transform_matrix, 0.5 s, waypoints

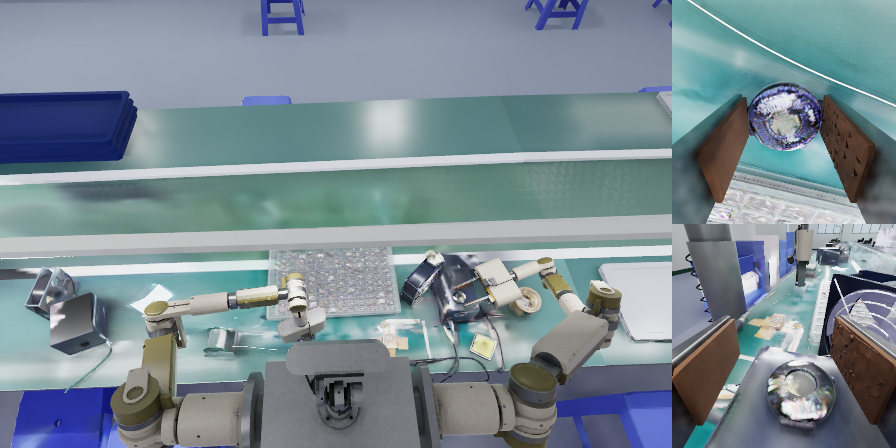R 387 -431 142, -28 94 -19, 96 29 -1, 57. L 298 100 42, 0 0 -100, -34 94 0, 44. Camera -106 8 1372, 54 -2 -84, -4 -100 0
right matrix: -0.051 0.957 -0.285 0.387 0.187 0.289 0.939 -0.431 0.981 -0.005 -0.194 0.142; gripper: 0.057
left matrix: -0.941 -0.338 -0.001 0.298 -0.338 0.941 -0.003 0.100 0.002 -0.002 -1.000 0.042; gripper: 0.044

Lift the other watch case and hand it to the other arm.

right matrix: -0.052 0.958 -0.284 0.382 0.188 0.288 0.939 -0.433 0.981 -0.005 -0.195 0.148; gripper: 0.058
left matrix: -0.949 -0.302 0.088 0.321 -0.314 0.916 -0.249 -0.074 -0.006 -0.265 -0.964 0.092; gripper: 0.040
